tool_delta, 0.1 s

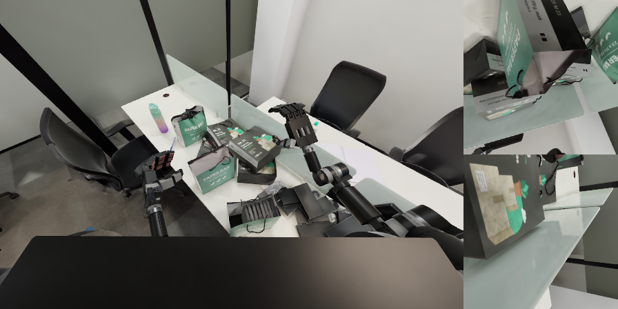R 234 591 589, -95 3 30, 30 -9 95, 102, tips -35 86 166, 27 195 215, 24 223 192, 24 241 160. L -233 591 351, 42 -55 72, 32 -65 -68, 102, tips -31 -93 163, 21 -202 203, 16 -228 178, 16 -246 146. Base. Camera 947, 0 81 59, 100 0 0

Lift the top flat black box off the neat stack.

R520483475501497499501t500500500i500500500m501500500r500500500 L500500500500500500499t500500500i500500500m501500500r501500500 B500500500
